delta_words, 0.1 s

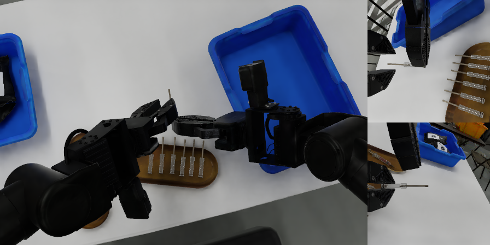R -10 914 174, -77 60 21, 63 67 39, 8. L -38 866 198, 37 74 56, -90 43 3, 26. Camera 1021, 0 98 19, 100 0 0

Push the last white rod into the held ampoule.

R left 6 down 1 near 6 tipaway 1 cw 3 tipright 2 close 8 L left 26 up 32 near 7 tipnear 1 ccw 4 tipright 1 open 6
